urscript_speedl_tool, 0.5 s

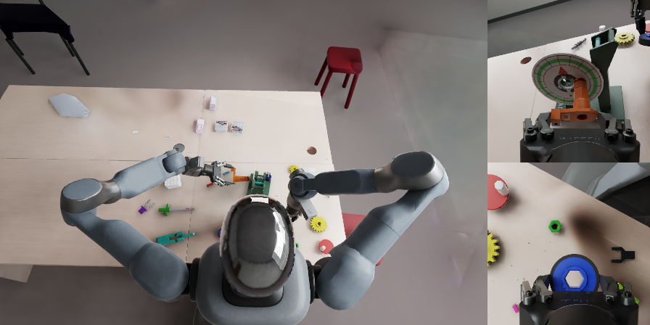R 186 1157 396, -12 98 -13, -91 -16 -39, 72. L -31 1111 604, 78 61 14, -2 25 -97, 68. Camera 1247, 1 85 52, 100 -1 0

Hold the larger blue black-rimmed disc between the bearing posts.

speedl(in_tool([-0.081, -0.040, -0.090, -0.28, -0.35, -0.25]), a=5) # right
rq_move(180) # right
speedl(in_tool([-0.017, -0.057, 0.048, -0.42, -0.11, -0.02]), a=5) # left
rq_move(189) # left
